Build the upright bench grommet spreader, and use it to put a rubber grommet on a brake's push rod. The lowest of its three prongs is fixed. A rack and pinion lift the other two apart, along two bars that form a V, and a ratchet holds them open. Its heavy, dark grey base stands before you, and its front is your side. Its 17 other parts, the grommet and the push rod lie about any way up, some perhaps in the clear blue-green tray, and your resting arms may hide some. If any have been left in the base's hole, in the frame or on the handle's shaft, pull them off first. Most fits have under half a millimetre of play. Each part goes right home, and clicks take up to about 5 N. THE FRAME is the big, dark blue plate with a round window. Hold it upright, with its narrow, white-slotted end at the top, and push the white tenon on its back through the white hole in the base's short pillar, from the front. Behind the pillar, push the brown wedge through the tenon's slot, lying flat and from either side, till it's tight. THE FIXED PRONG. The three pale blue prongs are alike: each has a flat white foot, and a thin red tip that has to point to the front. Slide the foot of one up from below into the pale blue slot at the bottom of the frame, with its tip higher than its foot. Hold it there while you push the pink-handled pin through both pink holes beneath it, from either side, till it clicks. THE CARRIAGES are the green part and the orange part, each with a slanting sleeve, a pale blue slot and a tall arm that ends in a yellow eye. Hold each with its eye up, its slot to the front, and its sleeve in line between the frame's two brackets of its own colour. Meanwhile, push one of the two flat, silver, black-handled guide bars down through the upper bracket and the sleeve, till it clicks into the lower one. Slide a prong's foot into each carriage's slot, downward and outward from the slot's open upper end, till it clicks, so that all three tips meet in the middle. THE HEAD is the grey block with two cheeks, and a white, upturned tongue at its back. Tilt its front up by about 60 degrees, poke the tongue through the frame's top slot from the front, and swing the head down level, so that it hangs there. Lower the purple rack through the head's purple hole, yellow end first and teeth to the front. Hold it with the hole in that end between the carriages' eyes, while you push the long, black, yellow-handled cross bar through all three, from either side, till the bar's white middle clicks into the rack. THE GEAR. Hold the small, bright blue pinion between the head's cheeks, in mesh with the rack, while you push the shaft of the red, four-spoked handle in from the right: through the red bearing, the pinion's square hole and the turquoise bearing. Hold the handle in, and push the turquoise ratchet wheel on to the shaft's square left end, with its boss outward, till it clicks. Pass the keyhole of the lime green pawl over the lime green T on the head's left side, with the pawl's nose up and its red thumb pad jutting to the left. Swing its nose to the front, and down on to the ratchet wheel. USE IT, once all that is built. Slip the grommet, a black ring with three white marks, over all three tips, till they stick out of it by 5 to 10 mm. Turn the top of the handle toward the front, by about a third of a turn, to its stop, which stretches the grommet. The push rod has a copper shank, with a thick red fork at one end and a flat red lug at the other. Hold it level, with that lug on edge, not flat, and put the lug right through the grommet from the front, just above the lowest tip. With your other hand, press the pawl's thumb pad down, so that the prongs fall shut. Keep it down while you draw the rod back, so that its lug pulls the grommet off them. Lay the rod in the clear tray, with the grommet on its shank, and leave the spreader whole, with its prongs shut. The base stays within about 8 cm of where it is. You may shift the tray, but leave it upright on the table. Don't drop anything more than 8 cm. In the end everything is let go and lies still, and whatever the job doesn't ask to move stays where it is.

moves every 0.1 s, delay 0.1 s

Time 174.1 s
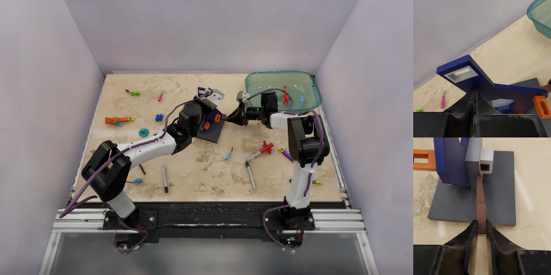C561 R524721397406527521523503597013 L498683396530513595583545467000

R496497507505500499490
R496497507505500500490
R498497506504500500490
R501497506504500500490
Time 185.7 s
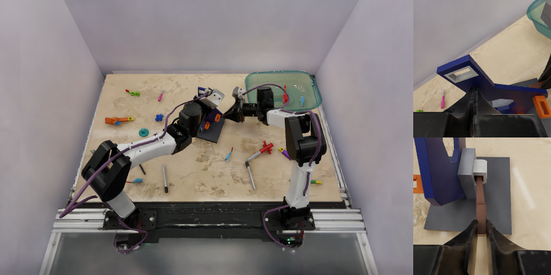C561 R520719400407529522525505597013 L498683396530513595583545467000

R503501501
R503500500
R503500501
R504499503503499501490
R504500503503499501490
R504501502
R504501502
R504501502
R504501502
R504501502
R504501502
R504501502
R503501502
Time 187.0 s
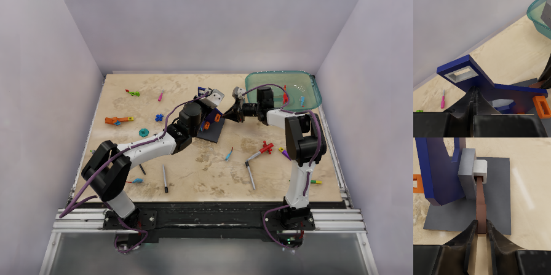C561 R520719400407529522524503597013 L498683396530513595583545467000

R503501501
R502501501
hold
hold
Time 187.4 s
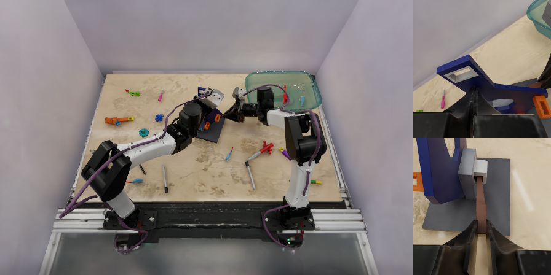C561 R520720400406528522523503597013 L498683396530513595583545467000

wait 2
R503501499
R506501499499501499490
R509501499
R511501498498501498490
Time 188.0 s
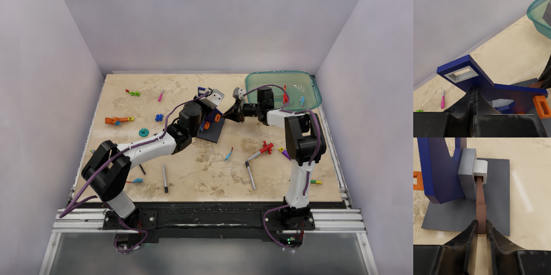C561 R520720400406527521523502597013 L498683396530513595583545467000

R511502497
R510503496497501499490
R508504495496502500490
R507505494496502500490
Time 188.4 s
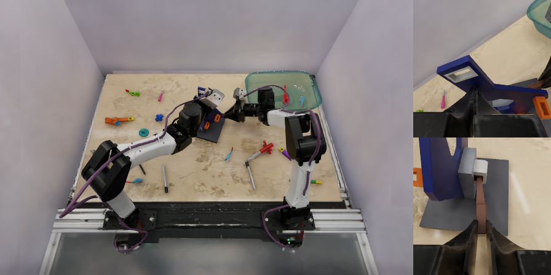C561 R521719400406527521522499598013 L498683396530513595583545467000

R507505494496503500490
R507505494495503499490
R506504494494503499490
R506504494493503499490
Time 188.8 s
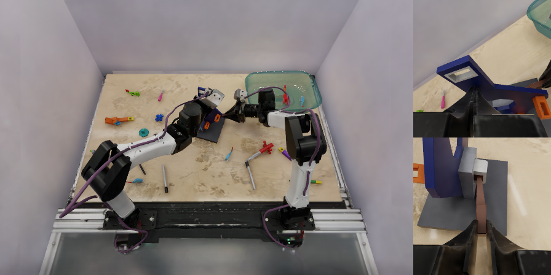C561 R521720400406525522522496598013 L498683396530513595583545467000

R506504494492503499490
R506504494492503499490
R506504495493503499490
R505504495493502498490
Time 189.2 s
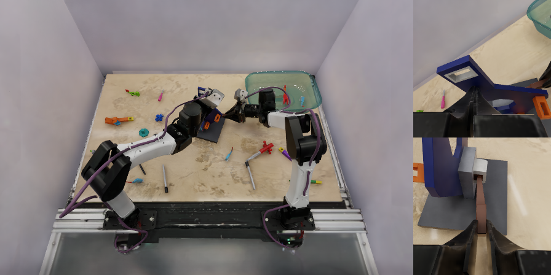C561 R522720400406525522522497597013 L498683396530513595583545467000

R503503495494501498490
R500503495495501499490
R499502496497500499490
R499502498
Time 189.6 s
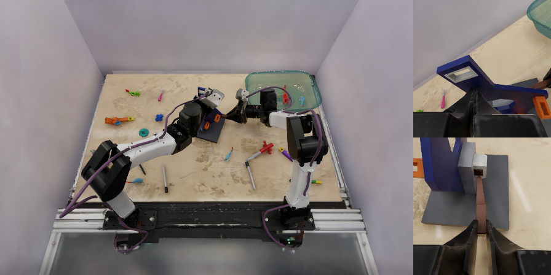C561 R523720400406527523524501597013 L498683396530513595583545467000

R498502498
R498501499
hold
hold
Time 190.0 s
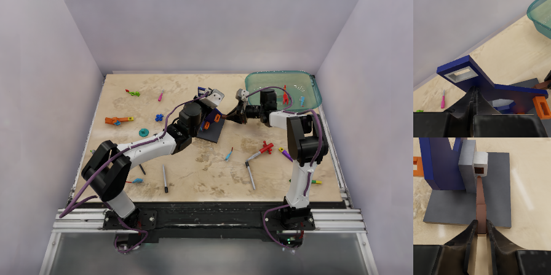C561 R523721399407528523525503597013 L498683396530513595583545467000

hold
hold
R500500500
R500500500500500500490
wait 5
R504499499
R507498498
R510497497
R512496496
R511497496
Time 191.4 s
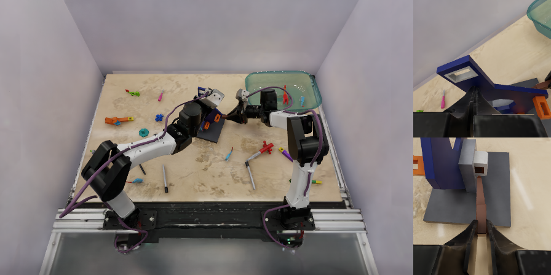C561 R524720399407528523525502597013 L498683396530513595583545467000

R510498495
R508499493
R507498492
R508497492
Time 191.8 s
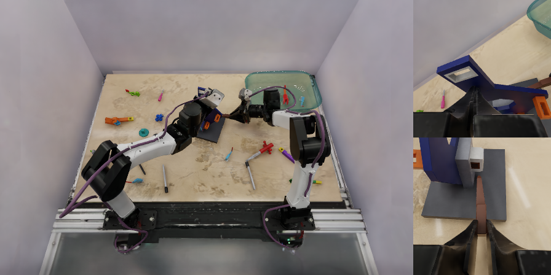C561 R527720400408529524526501597013 L498683396530513595583545467000

R509496491499498502490
R508497491499498502490
R505498491498498502490
R503499492498497502490
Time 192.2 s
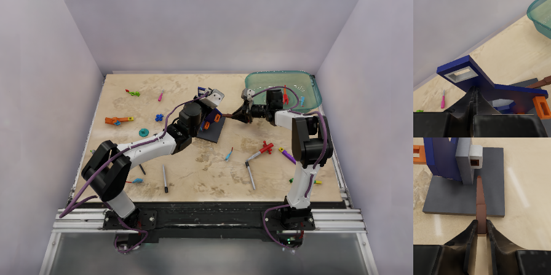C561 R530719399408529525526501596013 L498683396530513595583545467000

R501500493498497502490
R501500493498497502490
R501499494498498502490
R501499495498498502490
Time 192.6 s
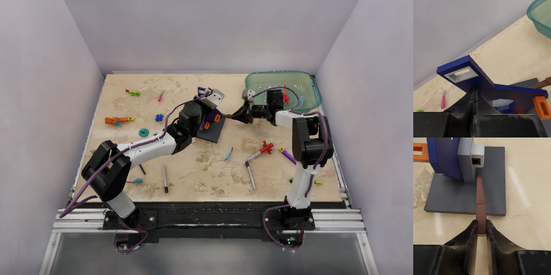C561 R530719398407529524526501597013 L498683396530513595583545467000

R501499496
R500499497
R499499498
hold
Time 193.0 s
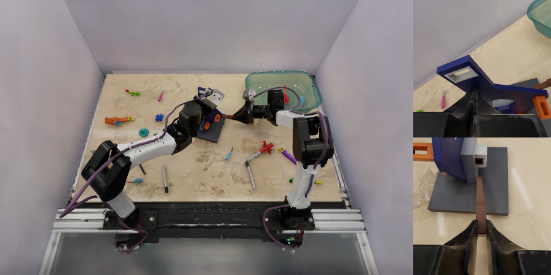C561 R530719397407528523524503597013 L498683396530513595583545467000

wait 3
R500496499501501502490
R500492498503501505490
R494495500503501505490
R489497504503501504490
